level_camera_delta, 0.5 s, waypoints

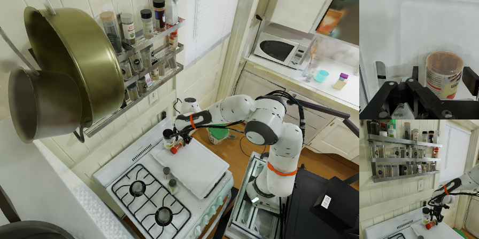R 6 1075 682, -16 97 -21, 79 0 -62, 62. Camera 1165, 0 77 63, 100 0 0

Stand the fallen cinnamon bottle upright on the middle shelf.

R500500500500501500444
